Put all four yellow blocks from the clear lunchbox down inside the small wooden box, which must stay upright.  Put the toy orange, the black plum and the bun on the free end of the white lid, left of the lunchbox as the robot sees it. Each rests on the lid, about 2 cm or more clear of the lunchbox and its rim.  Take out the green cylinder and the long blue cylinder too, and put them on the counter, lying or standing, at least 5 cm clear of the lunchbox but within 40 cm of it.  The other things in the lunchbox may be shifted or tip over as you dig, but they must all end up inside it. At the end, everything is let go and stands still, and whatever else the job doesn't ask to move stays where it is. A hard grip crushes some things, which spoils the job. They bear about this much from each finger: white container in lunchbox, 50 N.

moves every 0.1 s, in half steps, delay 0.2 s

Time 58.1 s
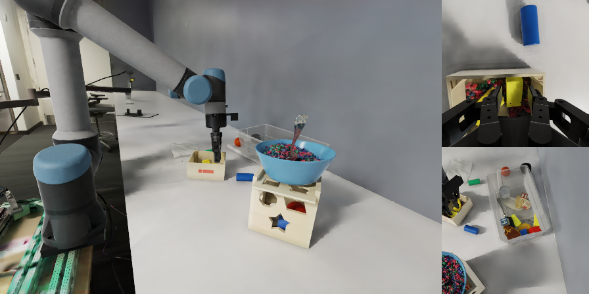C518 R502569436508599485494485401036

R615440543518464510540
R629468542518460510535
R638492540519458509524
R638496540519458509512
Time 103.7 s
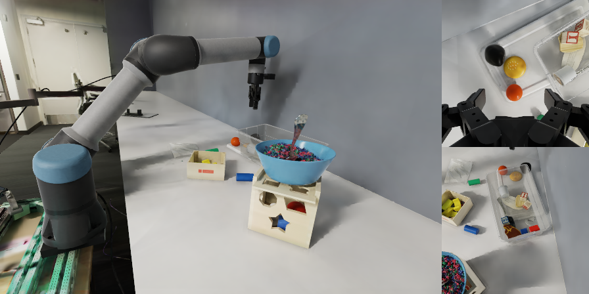C518 R542536519500600500509500400080

hold
hold
hold
hold
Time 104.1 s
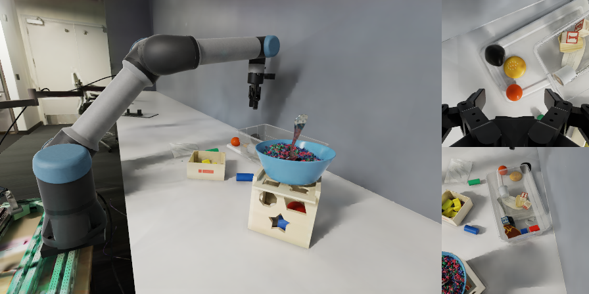C518 R542536519500600500509500400080

done
